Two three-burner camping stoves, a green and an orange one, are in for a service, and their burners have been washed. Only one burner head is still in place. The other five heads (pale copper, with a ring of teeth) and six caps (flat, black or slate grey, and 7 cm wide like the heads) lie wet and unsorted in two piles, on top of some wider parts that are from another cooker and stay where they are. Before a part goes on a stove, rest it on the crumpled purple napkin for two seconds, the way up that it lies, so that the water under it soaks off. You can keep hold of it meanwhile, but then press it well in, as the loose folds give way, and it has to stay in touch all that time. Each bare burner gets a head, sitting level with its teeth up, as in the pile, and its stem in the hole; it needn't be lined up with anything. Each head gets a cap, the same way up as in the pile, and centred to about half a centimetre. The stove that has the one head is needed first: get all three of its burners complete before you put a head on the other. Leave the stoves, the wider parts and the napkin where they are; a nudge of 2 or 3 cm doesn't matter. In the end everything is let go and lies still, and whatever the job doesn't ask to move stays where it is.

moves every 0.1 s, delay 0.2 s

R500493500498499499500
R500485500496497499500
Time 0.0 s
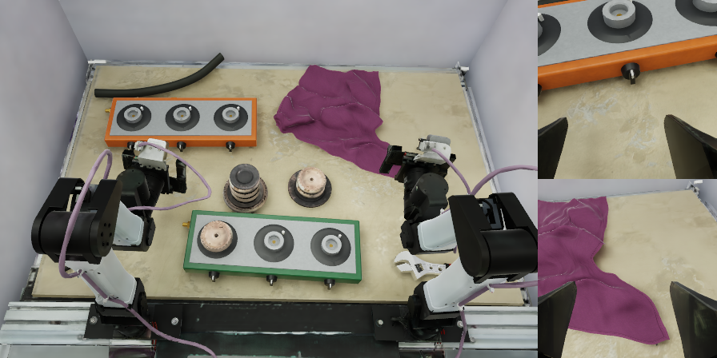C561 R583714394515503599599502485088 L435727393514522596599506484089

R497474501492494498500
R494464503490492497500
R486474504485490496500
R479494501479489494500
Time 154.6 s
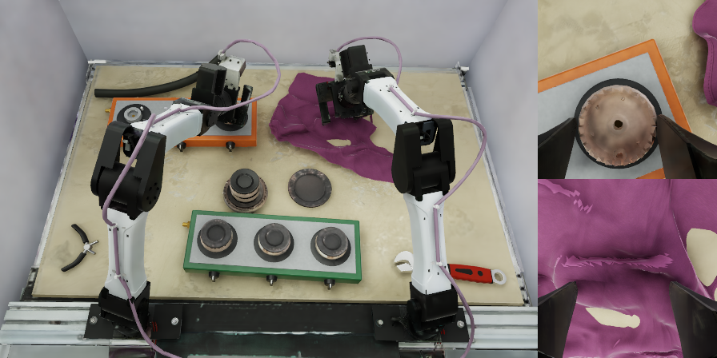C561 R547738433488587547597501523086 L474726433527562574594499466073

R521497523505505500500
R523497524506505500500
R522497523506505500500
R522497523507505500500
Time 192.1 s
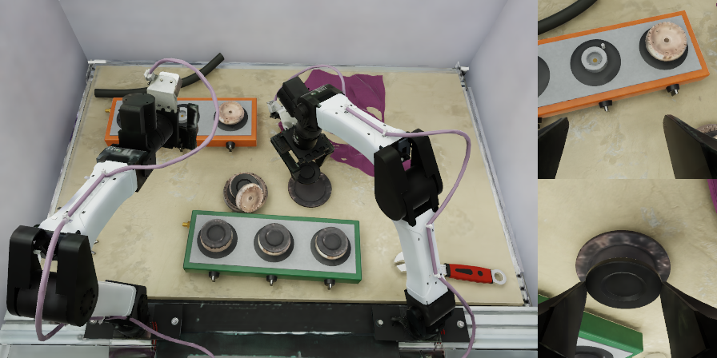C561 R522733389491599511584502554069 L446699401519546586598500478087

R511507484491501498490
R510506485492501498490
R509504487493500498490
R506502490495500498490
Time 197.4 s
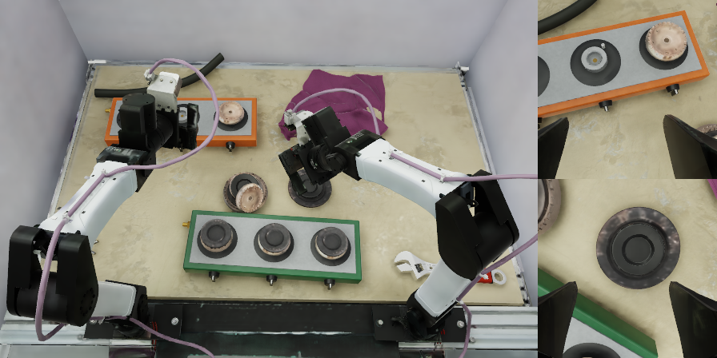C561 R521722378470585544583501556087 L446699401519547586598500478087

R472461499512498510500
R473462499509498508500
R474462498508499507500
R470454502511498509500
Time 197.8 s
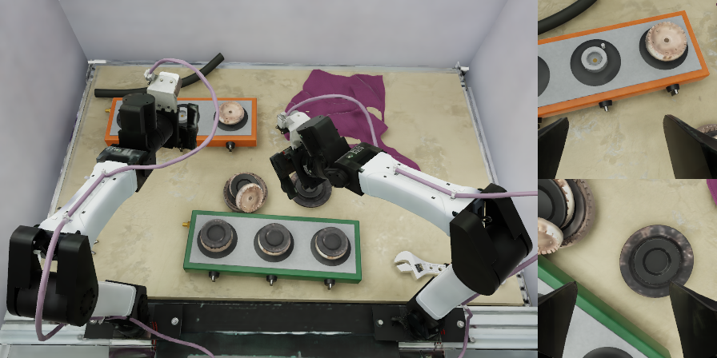C561 R515717375462578551581501559087 L446699401519547586598500478087

R467450505513498511500
R466449505516498514500
R463447506518499517500
R462451502520499518500
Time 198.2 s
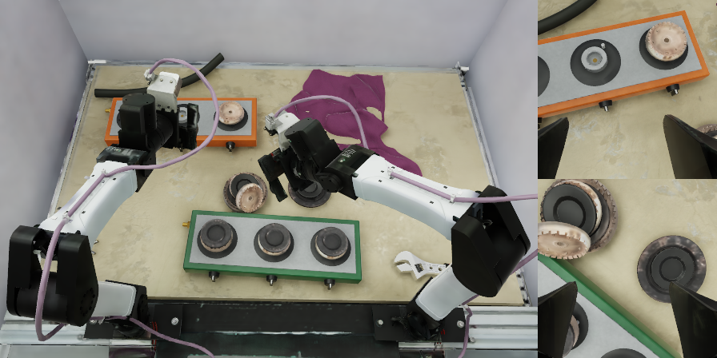C561 R507712373459574552579500562087 L446699401519547586598500478087

R463457497521499519500
R468470493519500517500
R471479492517500516500
R475484496514501514500
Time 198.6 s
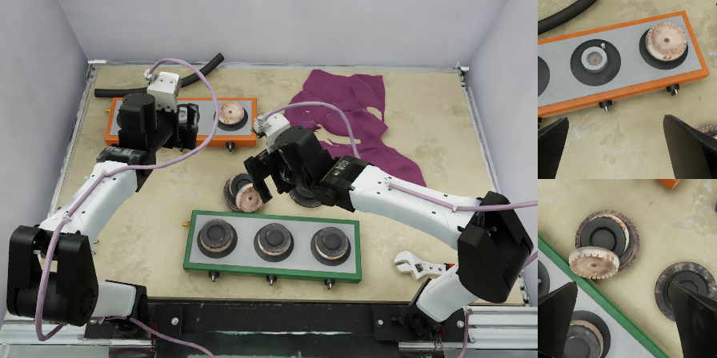C561 R498706370450562560576500564087 L446699401519547586598500478087

R479486498512502513500
R485490501509502510500
R489494501506502507500
R492497502504502504500
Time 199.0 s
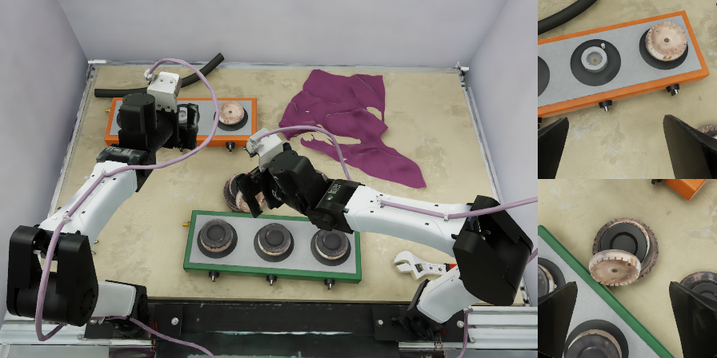C561 R492709366445554564575499566087 L446699401519547586598500478087

R493499502502502503500
R494502501
R495503500501501502500
R496503500501501501500
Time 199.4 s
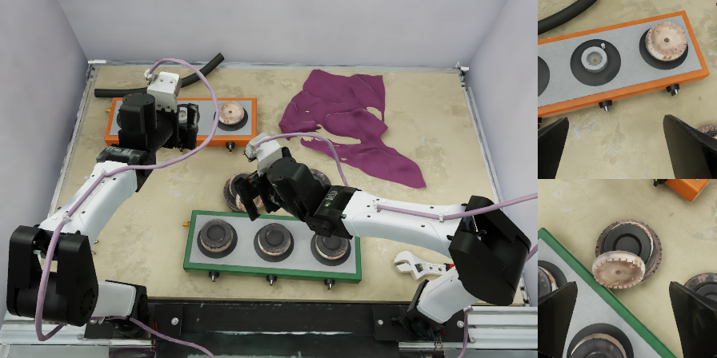C561 R491710365445553565576499565087 L446699401519547586598500478087

R495501500
R495501500501500501500
R496500501
R495498502
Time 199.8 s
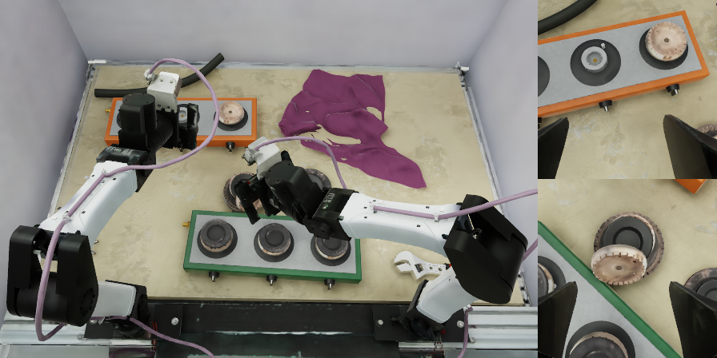C561 R492713364447554565577499564087 L446699401519547586598500478087

R495496502502500502500
R495496502502500503500
R495495502502500503500
R495495502502500503500
R495494502502500503500
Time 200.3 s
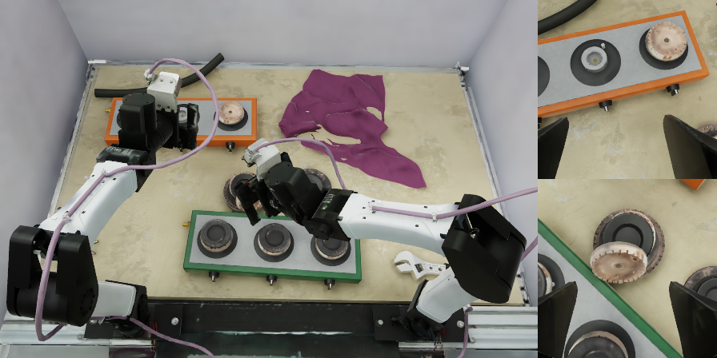C561 R492714364447555564577498564087 L446699401519547586598500478087

R495495502502500502500
R497496501
R498498501
R500498501
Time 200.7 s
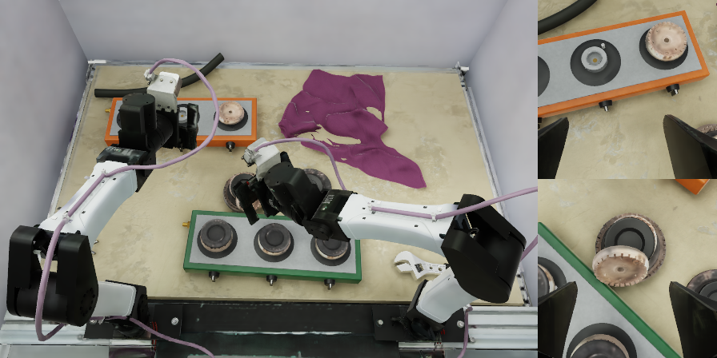C561 R491713365446553565576499564087 L446699401519547586598500478087

R500498501
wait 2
R498504502
R496508504
R490509508502500502500
R486508511504500505500
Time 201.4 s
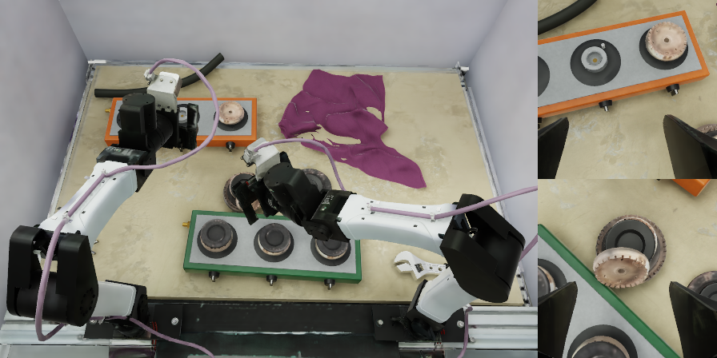C561 R491714365446553565577499564087 L446699401519547586598500478087

R483503514506500507500
R482500515507500509500
R489507511504500505500
R495514507501500501500
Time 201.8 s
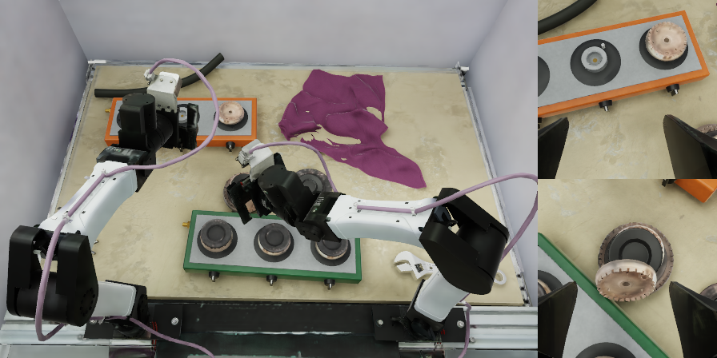C561 R486717367444550567577500564087 L446699401519547586598500478087

R500515504
R502516501499499497500
R504515500499499497500
R504515500498499497500
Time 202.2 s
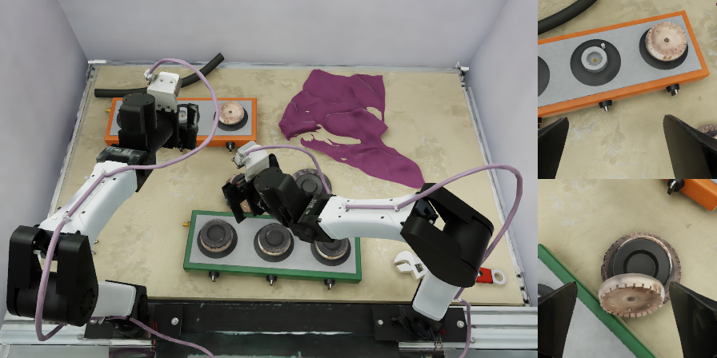C561 R483720369443547567577501564087 L446699401519547586598500478087

R505513499499499497500
R505513500498499497500
R505512500498499497500
R505513500498499497500
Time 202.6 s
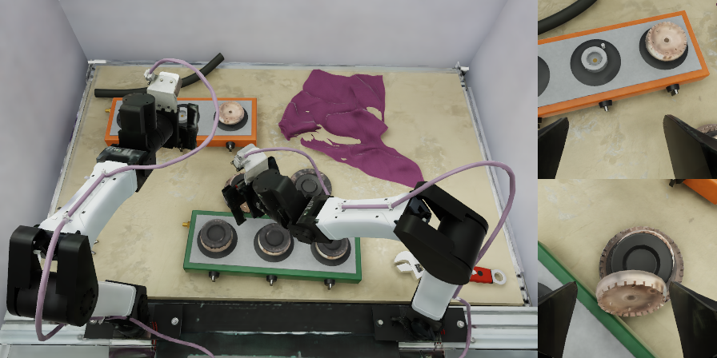C561 R484723369444549567577500564087 L446699401519547586598500478087

R505515499498499497500
R505513499498499497500
R505511500
R504507500
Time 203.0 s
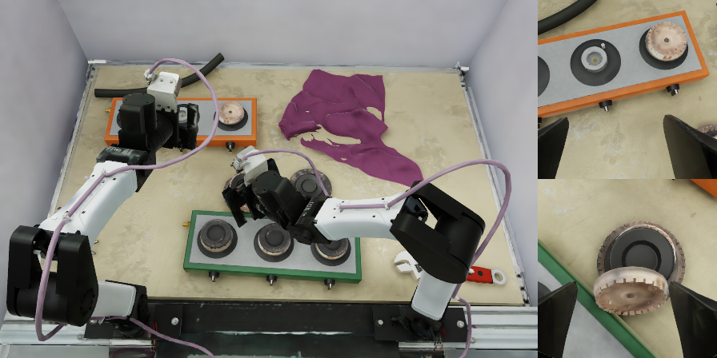C561 R484726369445551566577500564087 L446699401519547586598500478087

R504506500
R504505500
R504505500
R504505500
R503504501
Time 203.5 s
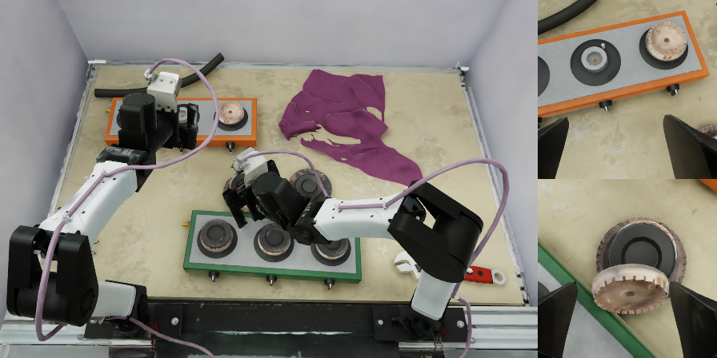C561 R484727368445552566577499564087 L446699401519547586598500478087

R502502500
hold
hold
hold
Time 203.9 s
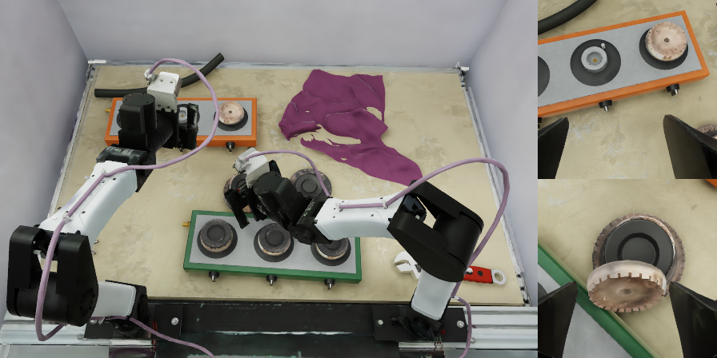C561 R485728369445553565577500564087 L446699401519547586598500478087

R501500501
R502501502
R502501502
R501500502
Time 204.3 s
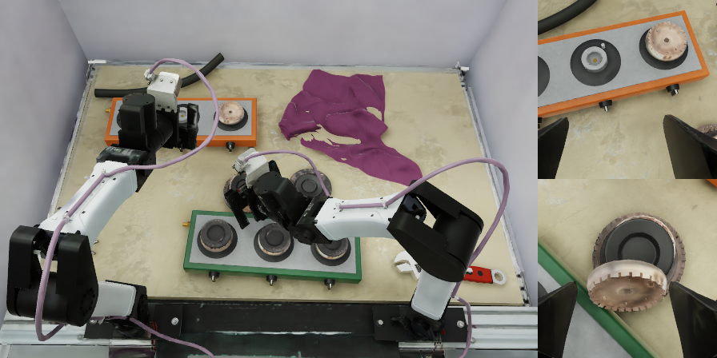C561 R485728368445553565576499565087 L446699401519547586598500478087

R500499501500501501469
R499499501500501501469
R499499501500501501478
R499499500500500501485
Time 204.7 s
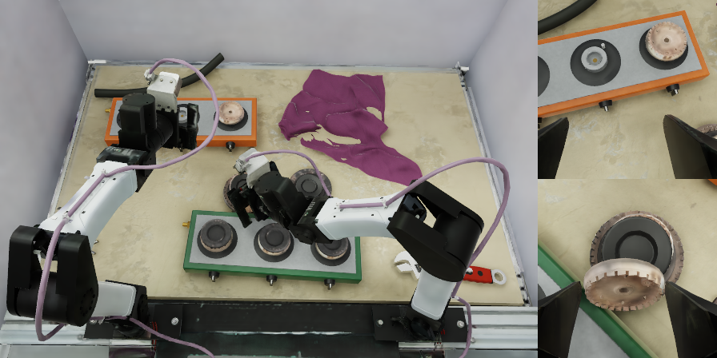C561 R486728369445553565576499565075 L446699401519547586598500478087

R499499500500500501485
R499499500500500501485
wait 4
R499492501501500501490
R499485501502500503490
R498474501504500505490
R498463502506500507490
R499451503508501510490
R500442505509501511490
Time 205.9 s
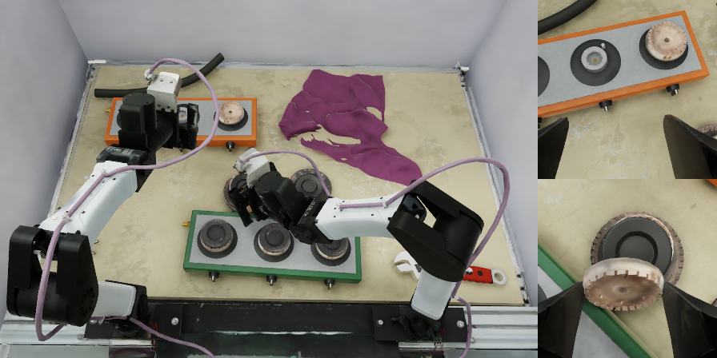C561 R486728369445553565576499565072 L446699401519547586598500478087

R508450508504502506490
R516464510498502500490
R523476512492502494490
R524481511488502491490
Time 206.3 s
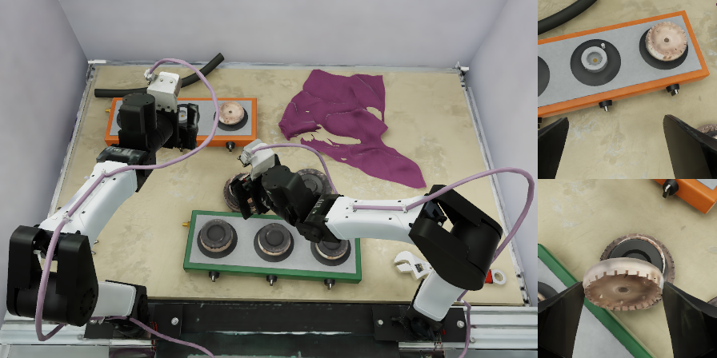C561 R486717370442545568576502564072 L446699401519547586598500478087

R523481508486501489490
R524483504484500488490
R526486502481500486490
R527492500479500485490
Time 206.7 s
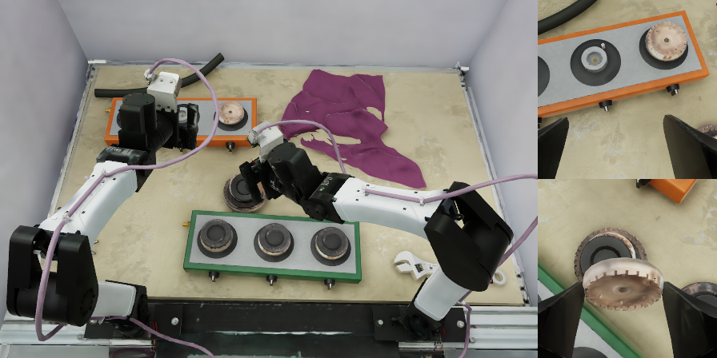C561 R493715375449557564579502561072 L446699401519547586598500478087

R528499499477500483490
R529509496475500480490
R532516493473499479490
R533516492473499478490
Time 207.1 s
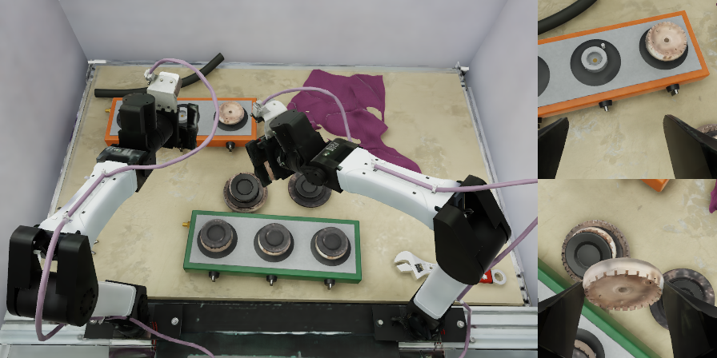C561 R499710380457571556581504558072 L446699401519547586598500478087

R534514491474499479490
R533512491474499479490
R533512490475499480490
R534512489475499480490
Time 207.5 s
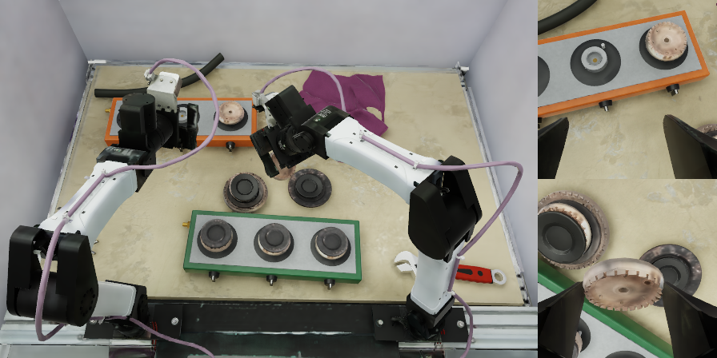C561 R506714383471587539583503555072 L446699401519547586598500478087

R535513488475499481490
R535512487475499481490
R534511487476498483490
R534510486477498483490
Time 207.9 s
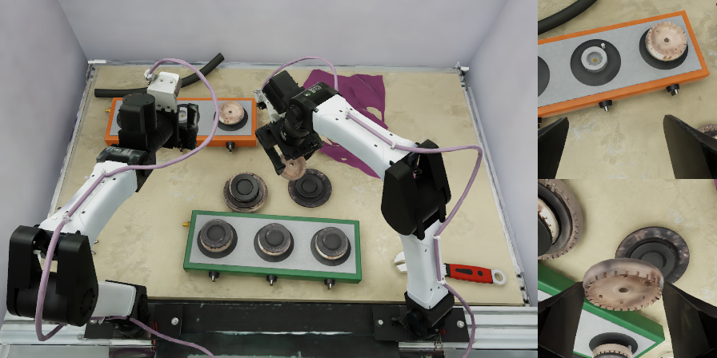C561 R512720386486597521585501553072 L446699401519547586598500478087

R532510484479498485490
R529509484481498486490
R523503482485498490490
R518502483489498493490
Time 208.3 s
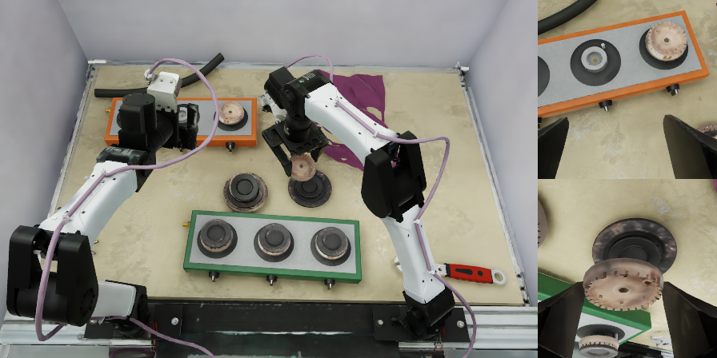C561 R518726388498600505585499552072 L446699401519547586598500478087

R515501484492498495490
R513502486494498496490
R513503487494498496490
R511502489495498497490
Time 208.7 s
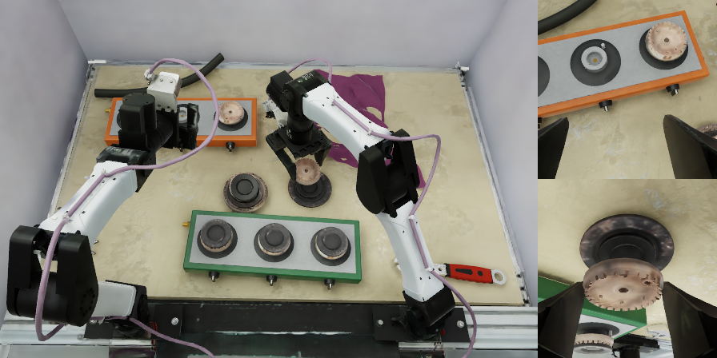C561 R521730386502600498585499552072 L446699401519547586598500478087

R509500491496498498490
R508501490496498498490
R508502489496498497490
R508499490496499497490
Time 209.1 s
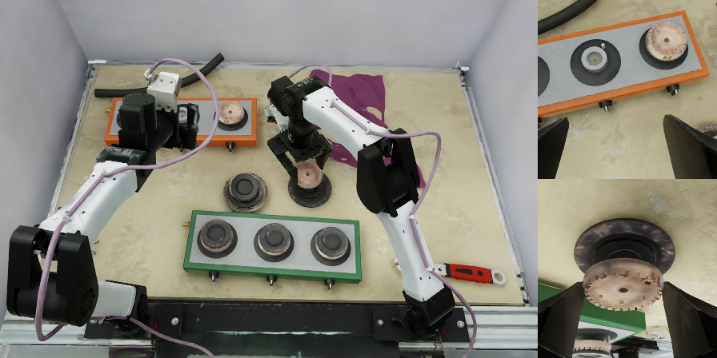C561 R522733386503600497585499553072 L446699401519547586598500478087

R508496490496499498490
R508494490496499497490
R508493489496499497490
R509492488496499497490
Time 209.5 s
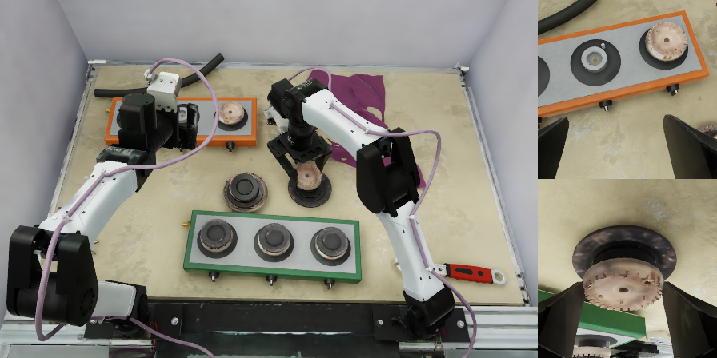C561 R522735386503600497585499553072 L446699401519547586598500478087

R509492488496499497490
R509492488496499497490
R507491491497499498490
R505491493498499498490
